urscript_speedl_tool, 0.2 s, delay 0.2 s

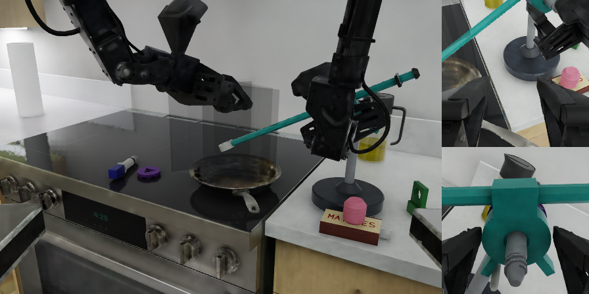R 257 194 740, 44 1 90, 81 -45 -39, 62. L 28 141 637, 76 31 57, 60 0 -80, 41. Camera 397, 0 33 94, 100 0 0

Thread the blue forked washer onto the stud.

speedl(in_tool([0.001, -0.001, -0.002, 0.00, 0.00, 0.00]), a=5) # right
rq_move(6) # right
speedl(in_tool([0.000, 0.000, 0.000, 0.00, 0.00, 0.00]), a=5) # left
rq_move(123) # left
